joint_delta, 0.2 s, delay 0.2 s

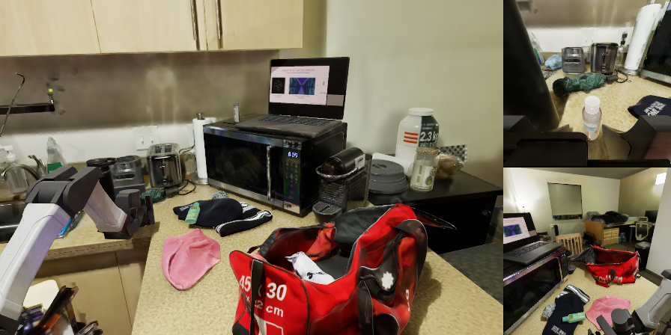R joints 43 150 89 48 -21 -4, 430 479 34, 42 88 -20, 90 -43 -1, 65. Camera 115 -529 561, 61 72 -34, 75 -65 -4

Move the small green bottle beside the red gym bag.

R454365385441495475499
